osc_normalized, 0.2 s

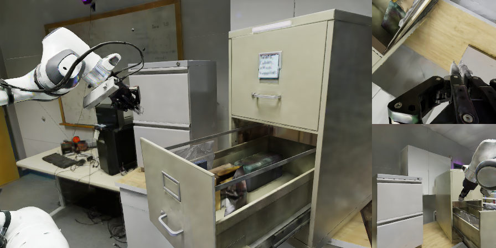R 413 34 504, 65 -23 -72, -21 86 -47, 0. Camera -176 -545 642, 81 53 -24, 53 -84 -5

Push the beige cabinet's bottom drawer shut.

[-0.149, -0.073, -0.050, 0.091, -0.014, -0.135, 1.00]
